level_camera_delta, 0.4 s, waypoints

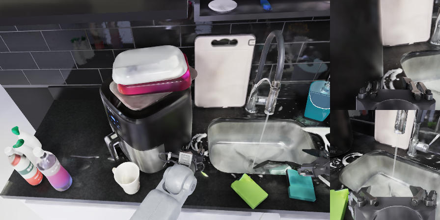R 409 777 480, -42 56 71, 86 0 51, 89. L 60 836 596, 24 47 85, 96 1 -27, 45. Camera 899, -6 72 69, 100 8 0

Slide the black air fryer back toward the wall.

L471495515501496503501
